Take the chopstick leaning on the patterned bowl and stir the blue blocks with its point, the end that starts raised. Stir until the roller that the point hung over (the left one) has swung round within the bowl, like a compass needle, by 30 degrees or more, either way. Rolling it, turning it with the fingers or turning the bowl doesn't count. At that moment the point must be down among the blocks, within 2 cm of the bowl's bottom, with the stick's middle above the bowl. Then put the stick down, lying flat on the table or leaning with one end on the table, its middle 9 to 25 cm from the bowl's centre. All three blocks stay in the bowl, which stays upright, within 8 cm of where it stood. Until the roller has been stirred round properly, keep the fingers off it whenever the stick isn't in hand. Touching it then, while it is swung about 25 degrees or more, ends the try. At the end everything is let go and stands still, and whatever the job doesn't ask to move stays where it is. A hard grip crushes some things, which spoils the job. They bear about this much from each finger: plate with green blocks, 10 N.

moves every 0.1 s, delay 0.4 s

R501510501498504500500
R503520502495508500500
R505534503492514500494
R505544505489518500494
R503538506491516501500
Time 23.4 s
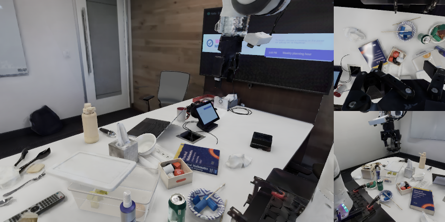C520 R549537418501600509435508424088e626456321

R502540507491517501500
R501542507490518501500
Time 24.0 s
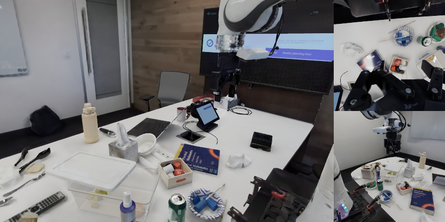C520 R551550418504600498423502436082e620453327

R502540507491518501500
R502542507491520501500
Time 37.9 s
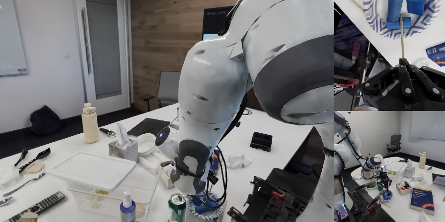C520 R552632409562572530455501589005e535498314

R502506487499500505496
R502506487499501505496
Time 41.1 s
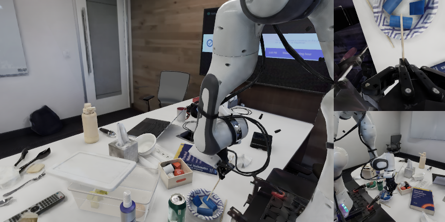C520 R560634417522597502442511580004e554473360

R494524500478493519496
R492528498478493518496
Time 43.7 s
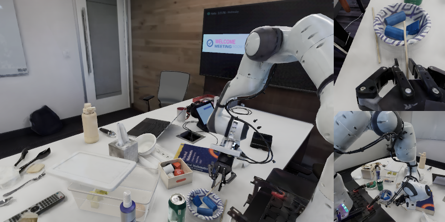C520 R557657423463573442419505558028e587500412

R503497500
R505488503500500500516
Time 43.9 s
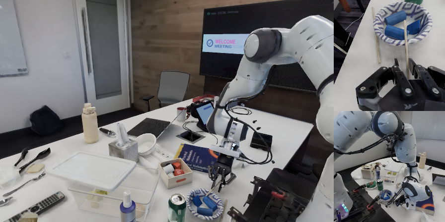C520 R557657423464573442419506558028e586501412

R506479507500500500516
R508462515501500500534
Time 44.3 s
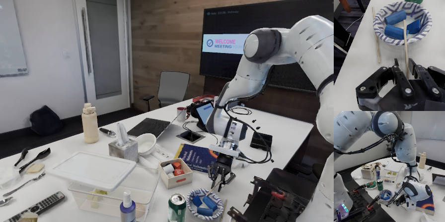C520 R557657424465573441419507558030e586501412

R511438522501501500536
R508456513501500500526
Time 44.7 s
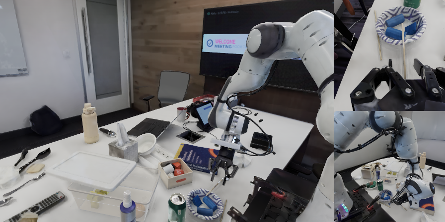C520 R560649428465573441419508558057e587496410

R501499492
R501501493
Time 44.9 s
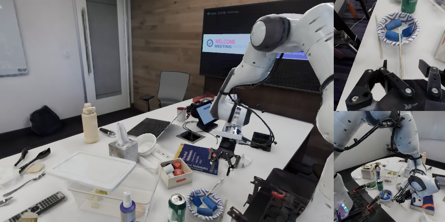C520 R562640433465573441419508558076e589491407

R501500495
R500500498
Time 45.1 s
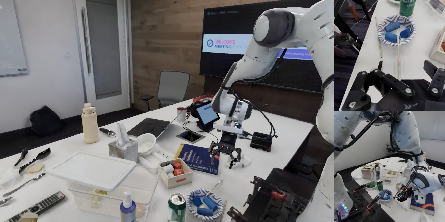C520 R562635435465573442419507558088e589488406

R500499500
hold
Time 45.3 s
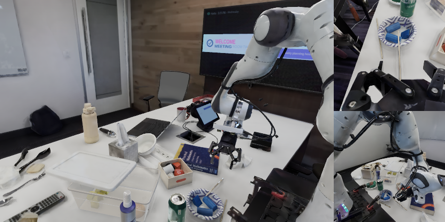C520 R562635434465573441419507558088e589488405

hold
hold
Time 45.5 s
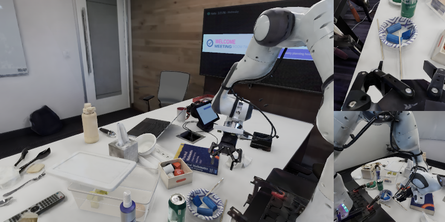C520 R562636433465573441419508558087e589488405

hold
hold
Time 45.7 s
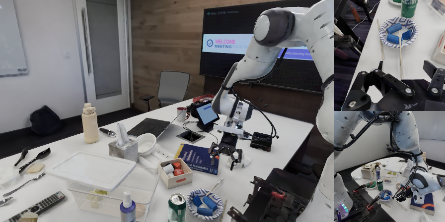C520 R563636433465572441419508558087e589488405

hold
hold
hold
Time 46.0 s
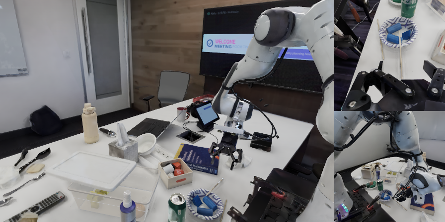C520 R563635433465572441419508558087e590487405

hold
hold
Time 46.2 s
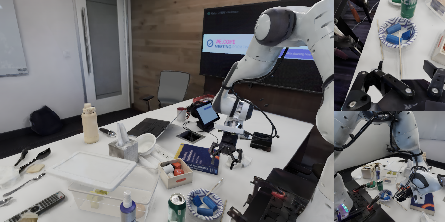C520 R562635433464572441419507558087e590487405

hold
hold
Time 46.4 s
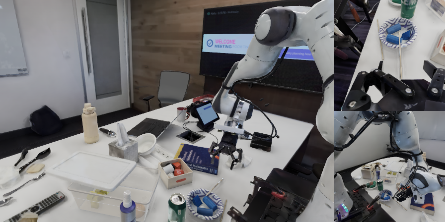C520 R562635433464572441419507558087e590487405

hold
hold
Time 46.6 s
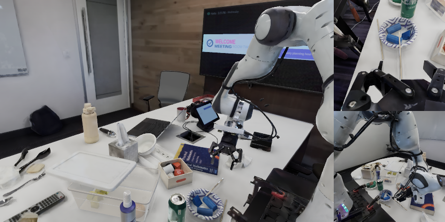C520 R562635433464573441419507558087e590487405

hold
hold
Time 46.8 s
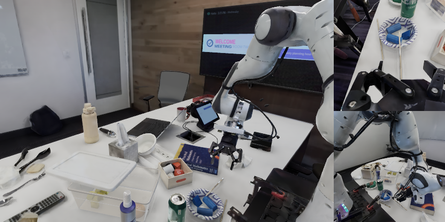C520 R562635433464573441419507558087e590487405

hold
hold
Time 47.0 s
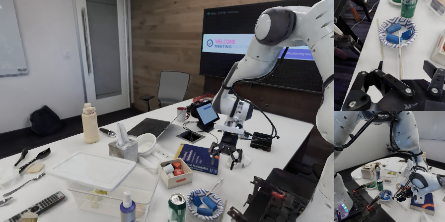C520 R562635433464573441419507558087e590487405

hold
hold
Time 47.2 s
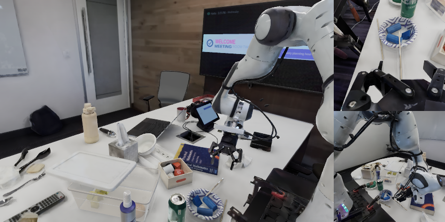C520 R562635433464573441419507558087e590487405

hold
hold
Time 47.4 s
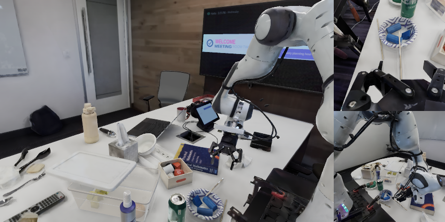C520 R562635433464573441419507558087e590487405

done
